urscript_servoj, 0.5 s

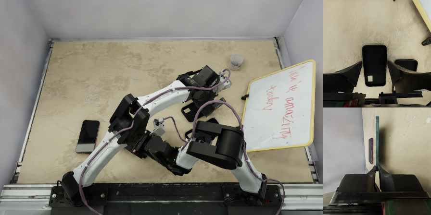R joints 69 122 42 61 17 81, 190 150 33, 59 74 -32, -1 -40 -92, 8. L joints -52 149 130 -37 5 7, 370 -169 22, 27 -48 -83, -86 -50 1, 87. Camera -157 11 957, 48 0 -88, 0 -100 0
servoj([1.2022, 2.1244, 0.7349, 1.0668, 0.2909, 1.4178]) # right
rq_move(232) # right
servoj([-0.9133, 2.5926, 2.2703, -0.6493, 0.0794, 0.1184]) # left
rq_move(2) # left

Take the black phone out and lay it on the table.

servoj([1.1919, 2.0398, 0.8085, 0.7625, 0.2657, 1.4538]) # right
rq_move(169) # right
servoj([-0.8992, 2.4605, 2.1653, -0.6760, 0.0808, 0.1336]) # left
rq_move(0) # left
